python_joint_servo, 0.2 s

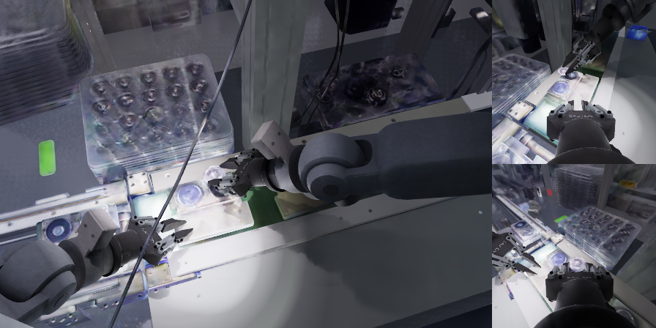R joints -139 -47 95 111 107 -20 24, 533 15 60, 52 48 -70, 68 -73 0, 43. L joints 119 31 -61 -113 -80 2 14, 452 100 34, 33 -70 -64, -90 -43 0, 21. Camera 120 76 778, 50 -15 -85, -28 -96 0
right.servo_j([-2.428, -0.829, 1.651, 1.943, 1.863, -0.344, 0.415])
right.gripper.move(0.043)
left.servo_j([2.072, 0.535, -1.061, -1.977, -1.388, 0.028, 0.251])
left.gripper.move(0.021)

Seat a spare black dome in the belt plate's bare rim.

right.servo_j([-2.425, -0.802, 1.640, 1.968, 1.844, -0.348, 0.393])
right.gripper.move(0.033)
left.servo_j([2.075, 0.533, -1.057, -1.976, -1.383, 0.025, 0.251])
left.gripper.move(0.020)
